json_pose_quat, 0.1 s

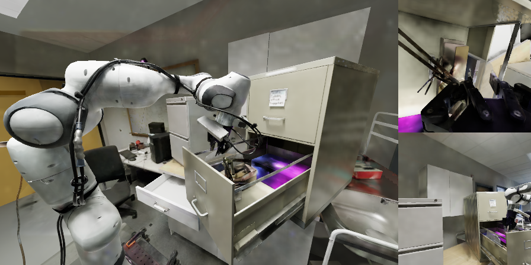R 423 -242 402, 15 37 -92, 30 87 40, 35. Camera -86 -495 639, 81 54 -24, 54 -84 -5
{"arm": {"position": [0.423, -0.242, 0.402], "rotation": [0.043, 0.163, 0.965, 0.200], "gripper": 0.035}}

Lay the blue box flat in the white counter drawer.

{"arm": {"position": [0.437, -0.234, 0.379], "rotation": [0.062, 0.189, 0.953, 0.228], "gripper": 0.030}}
